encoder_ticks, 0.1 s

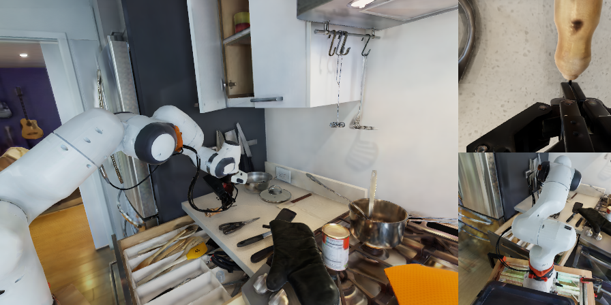R joints -9 55 17 -76 2 133 18, 744 96 41, 2 26 -97, 33 91 25, 3. Camera -3 -570 566, 75 61 -24, 61 -79 -9
1950,2676,2238,1182,2072,3560,2251,3

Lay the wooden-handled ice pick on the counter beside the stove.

1974,2715,2217,1225,2053,3561,2272,0
